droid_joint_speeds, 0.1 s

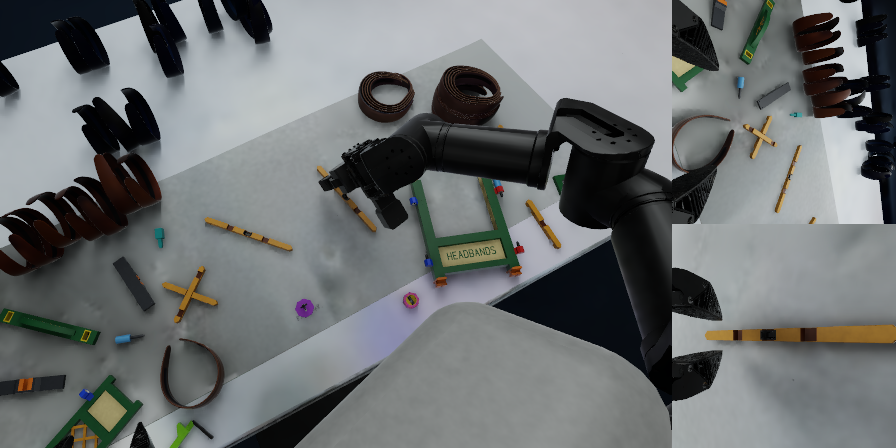R joints -67 -37 88 -76 79 -33 33, 582 -175 38, 49 11 -86, -22 98 0, 30. L joints 57 8 49 -160 28 48 -33, 267 336 225, 78 -23 -59, -28 -96 0, 92. Camera 165 21 872, 34 -17 -93, -44 -90 0

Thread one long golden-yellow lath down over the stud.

[0.02, 0.05, 0.02, 0.09, 0.03, 0.02, -0.05, 0.68, 0.00, 0.00, 0.00, 0.00, 0.00, 0.00, 0.00, 0.00]
